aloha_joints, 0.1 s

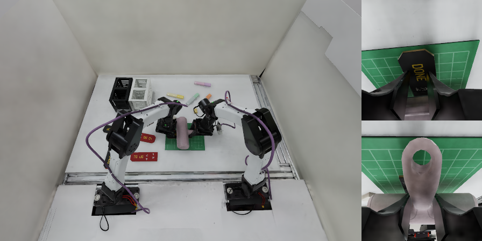R joints 25 110 72 -48 -17 116, 303 -68 42, -5 30 -95, -100 -1 5, 29. L joints -39 124 94 -64 -4 -116, 314 45 22, -1 11 -99, 98 -19 -3, 25. Camera -110 19 852, 52 -3 -85, -4 -100 0
[-0.677, 2.163, 1.632, -1.113, -0.069, -2.028, 0.28, 0.437, 1.927, 1.263, -0.830, -0.303, 2.033, 0.33]

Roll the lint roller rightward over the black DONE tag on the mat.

[-0.674, 2.128, 1.616, -1.139, -0.118, -2.044, 0.27, 0.471, 1.951, 1.284, -0.761, -0.307, 2.068, 0.00]
